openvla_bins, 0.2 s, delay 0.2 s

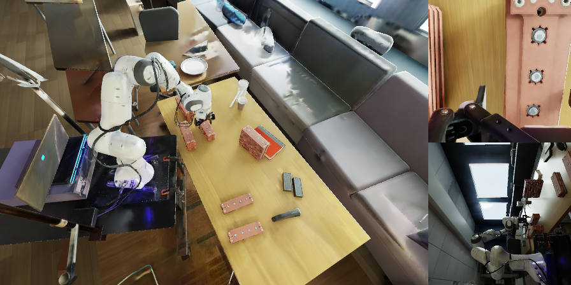R -67 -121 1379, -3 56 83, 89 -36 27, 89. Camera 1173, 1 -54 -84

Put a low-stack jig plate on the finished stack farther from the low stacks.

128 128 128 127 128 127 243
